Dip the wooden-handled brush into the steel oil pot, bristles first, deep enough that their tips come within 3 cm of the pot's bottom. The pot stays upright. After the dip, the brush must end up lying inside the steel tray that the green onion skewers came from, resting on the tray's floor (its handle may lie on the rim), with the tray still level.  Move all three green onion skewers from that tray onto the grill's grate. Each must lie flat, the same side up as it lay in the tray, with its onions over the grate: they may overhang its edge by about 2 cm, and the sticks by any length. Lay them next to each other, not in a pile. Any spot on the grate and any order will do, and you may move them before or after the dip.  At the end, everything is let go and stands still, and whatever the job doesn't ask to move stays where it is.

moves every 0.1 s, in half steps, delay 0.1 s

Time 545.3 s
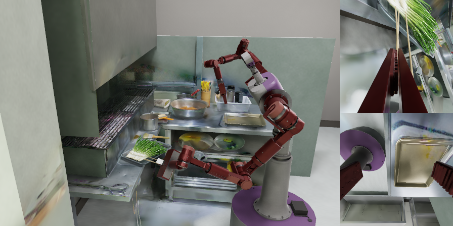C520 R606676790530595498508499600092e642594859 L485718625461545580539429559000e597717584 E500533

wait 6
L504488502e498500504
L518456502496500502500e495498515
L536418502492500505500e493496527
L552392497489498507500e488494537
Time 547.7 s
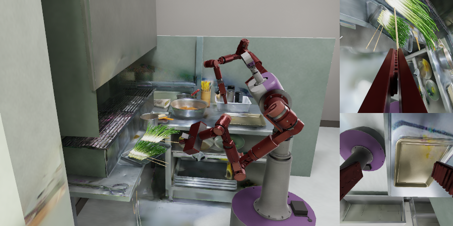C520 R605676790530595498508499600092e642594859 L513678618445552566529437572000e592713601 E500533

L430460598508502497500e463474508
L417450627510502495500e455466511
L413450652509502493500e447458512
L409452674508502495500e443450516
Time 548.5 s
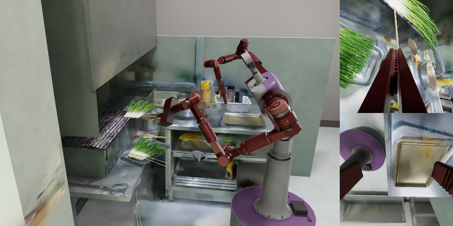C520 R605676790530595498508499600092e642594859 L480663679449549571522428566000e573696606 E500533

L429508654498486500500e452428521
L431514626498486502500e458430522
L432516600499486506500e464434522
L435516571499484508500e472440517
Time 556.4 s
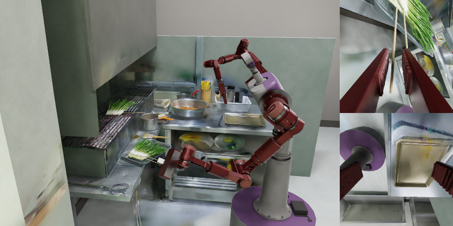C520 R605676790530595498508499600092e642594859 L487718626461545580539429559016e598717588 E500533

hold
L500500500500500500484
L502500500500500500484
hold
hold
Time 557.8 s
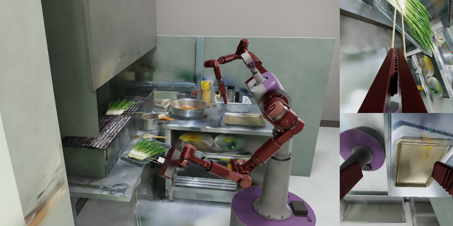C520 R605676790530595498508499600092e642594859 L488715627461546580539429559000e597717588 E500533

L562348518495512509500e465480490
L586344519491512509500e462476486
L600358516487512509500e462476486
L600388512485510508500e465476488
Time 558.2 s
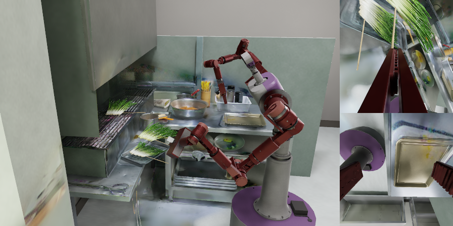C520 R605676790530595498508499600092e642594859 L504685630466548581547434559000e591713586 E500533

L583422505487506507500e471480491
L549458503490502505500e483488496
L518484500e494494497
L504496500
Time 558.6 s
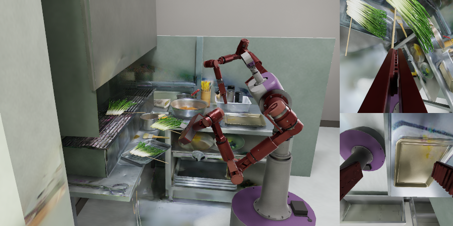C520 R605676790530595498508499600092e642594859 L518672631467554577551442563000e586710584 E500533

hold
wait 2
L486496503504498500500e497498506
L447488512510490497500e486492520
L400480522514480495500e474480539
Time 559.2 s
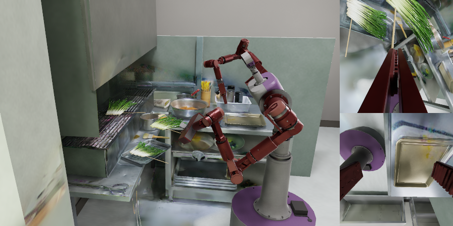C520 R605676790530595498508499600092e642594859 L513670632465552578549439563000e584708587 E500533

L365476532517472492500e464472556
L338478543519466492500e459462571
L327484554517464492500e456454579
L330488564511466493500e456446583
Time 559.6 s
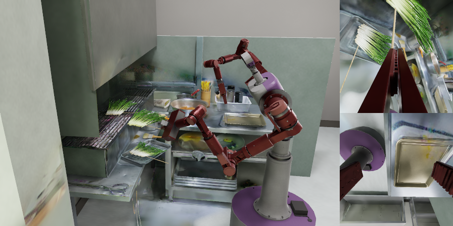C520 R605676790530595498508499600092e642594859 L485667639451545574532430564000e578702597 E500533

L341492573506470495500e458438581
L362494581500474498500e466438578
L388496582496478500500e475442571
L415494575494484503500e482450560
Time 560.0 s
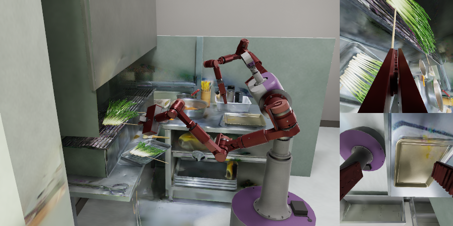C520 R605676790530595498508499600092e642594859 L453666654437545563515427567000e570691613 E500533

L444494562494490505500e489462545
L470492539496496504500e495476527
L490496515e497490510
L496498502
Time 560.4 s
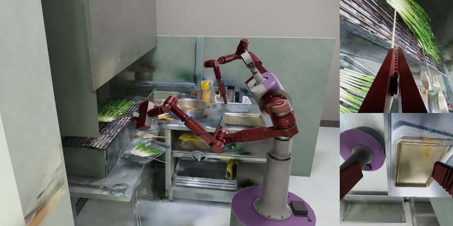C520 R605676790530595498508499600092e642594859 L442665665432545558512429570000e568684622 E500533

hold
hold
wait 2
L495512507e500500502
L482534518e502502504
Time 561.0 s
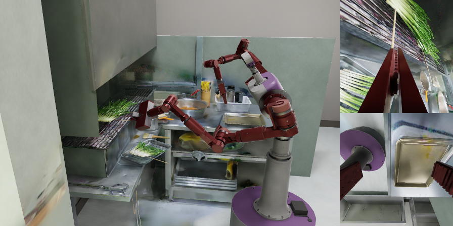C520 R605676790530595498508499600092e642594859 L442666665432545558512429570000e568684622 E500533

L480540520e502502502
L491520511e500500500
L498504502
hold
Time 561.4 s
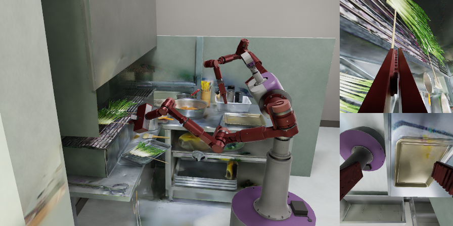C520 R605676790530595498508499600092e642594859 L439671668432545557512429570000e568684623 E500533

hold
hold
L500500502500500500516
L500500502500500500516
L500500500500500500507
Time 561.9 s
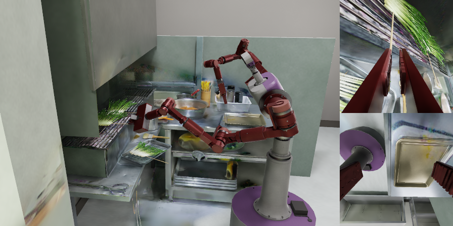C520 R605676790530595498508499600092e642594859 L439671668432545557512429570012e568684622 E500533

hold
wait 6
L517490490500508504500e503510488
L554472476501524514500e509530467
L563470471502526516500e512536463
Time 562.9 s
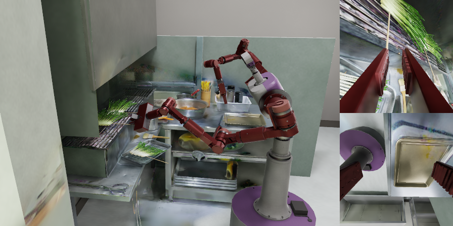C520 R606676790530595498508499600092e642594859 L442668667434543562519430569016e569685621 E500533

L533488484501512508500e508520479
L508500497
L500502500
hold
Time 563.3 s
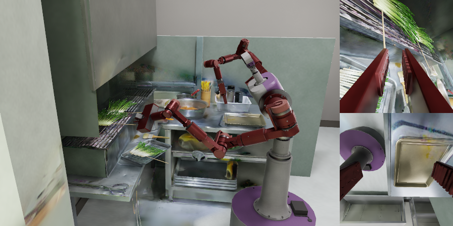C520 R606676790530595498508499600092e642594859 L448666664437539567528431567016e571691616 E500533

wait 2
L514528480500504496500e507514489
L551596432501512490500e532552460
L601666375501518486500e569594428
L647694339498524486500e600614407
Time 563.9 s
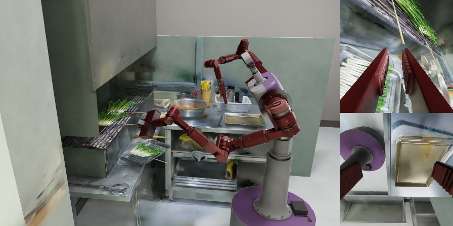C520 R606676790530595498508499600092e643594859 L456679656443541571530430564016e575697612 E500533

L675676338497528490500e614604403
L664628365498524496500e608578416
L615574411498514500500e578548443
L546528465e534518476
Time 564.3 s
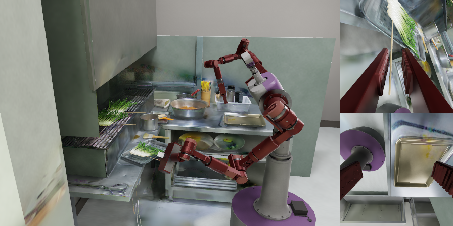C520 R606676790530595498508499600092e642594859 L489711625459545579537429560016e595716595 E500533

L510506495
hold
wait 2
L489510515e497498506
L472530545e496498522
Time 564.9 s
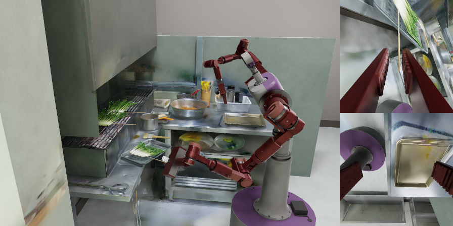C520 R605676790530595498508499600092e641594859 L492714623459545579538429560016e599718593 E500533

L471536553e499498526
L487518529e499498514
L497504506
hold
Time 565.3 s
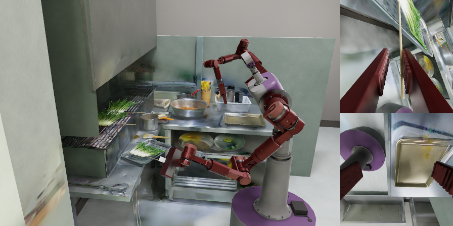C520 R605676790530595498508499600092e642594859 L488718631460545580538429559016e599718596 E500533

hold
hold
L500498500500500500484
L500498500500500500484
hold
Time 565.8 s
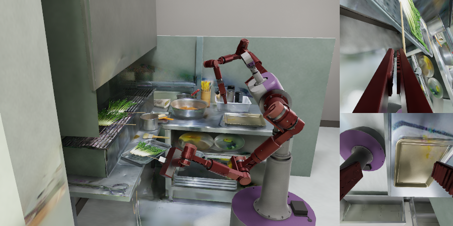C520 R605676790530595498508499600092e642594859 L488718631460545580538429559002e599718596 E500533

hold
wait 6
L500490500e496498500
L500470500e488494499
L498464500e486494499
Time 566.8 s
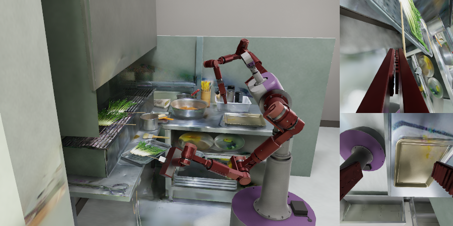C520 R605676790530595498508499600092e642594859 L488717630460546580538429560000e599717596 E500533

L498480500e492496499
L500496500
hold
hold
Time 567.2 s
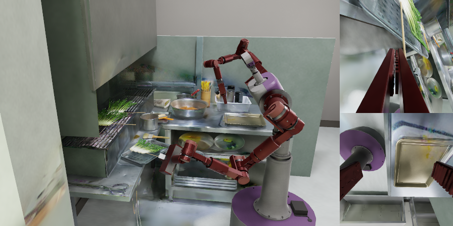C520 R605676790530595498508499600092e642594859 L488713630460545579538430560000e596716594 E500533

hold
L505476491502500500500e493496493
L525416465506504497500e473488471
L552354438508508499500e452476447
L579330423504510500500e445466433
L598340421496512500500e444460429
